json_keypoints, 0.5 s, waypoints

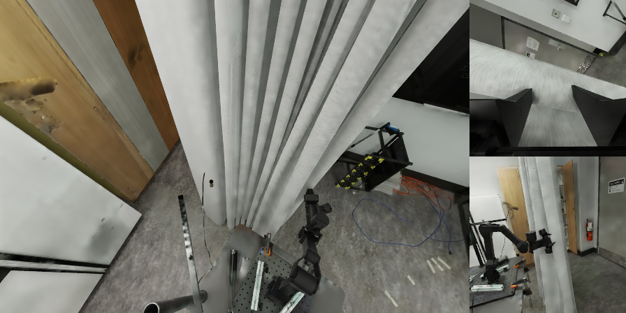R 472 69 197, 90 42 -4, 11 -31 -94, 60. Camera -38 193 1127, 43 28 -86, 54 -84 0
{"arm": {"points": [363.0, 18.4, 201.9, 467.3, 81.8, 235.1, 475.8, 56.8, 159.5]}}

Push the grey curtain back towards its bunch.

{"arm": {"points": [394.5, -135.9, 201.0, 515.1, -116.6, 232.4, 513.4, -142.1, 159.4]}}
